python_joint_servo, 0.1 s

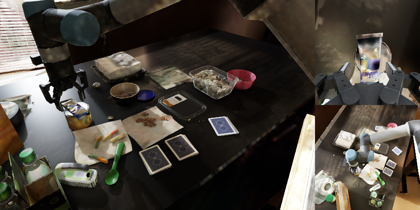R joints -173 -42 64 -112 -90 13, 754 232 99, 0 0 -100, -10 -99 0, 66. Camera 190 499 473, 50 -64 -58, -80 -60 -3
arm.servo_j([-3.014, -0.735, 1.120, -1.954, -1.573, 0.230])
arm.gripper.move(0.066)

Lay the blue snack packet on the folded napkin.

arm.servo_j([-3.018, -0.721, 1.133, -1.978, -1.575, 0.223])
